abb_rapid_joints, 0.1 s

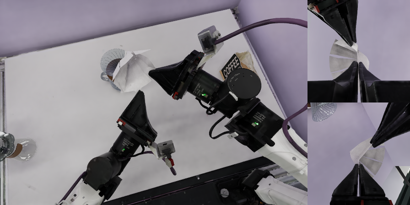R joints 26 72 61 11 -13 32, 352 -61 360, 76 65 0, -55 65 53, 1. L joints -51 88 39 67 0 100, 312 -17 321, 61 -74 30, 32 -12 -94, 0. Camera 138 -3 781, 31 -8 -95, -25 -97 0
T_ROB_R: MoveAbsJ [26.5,72.2,60.6,10.6,-13.4,32.1], vmax, fine, tool0;
T_ROB_R: g_MoveTo 0.6;
T_ROB_L: MoveAbsJ [-50.8,88.4,38.6,67.1,0.0,99.8], vmax, fine, tool0;
T_ROB_L: g_MoveTo 0.4;

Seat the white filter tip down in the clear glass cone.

T_ROB_R: MoveAbsJ [29.7,70.8,55.0,19.6,-3.4,32.6], vmax, fine, tool0;
T_ROB_R: g_MoveTo 0.0;
T_ROB_L: MoveAbsJ [-50.6,88.4,38.5,67.2,0.2,99.6], vmax, fine, tool0;
T_ROB_L: g_MoveTo 0.0;
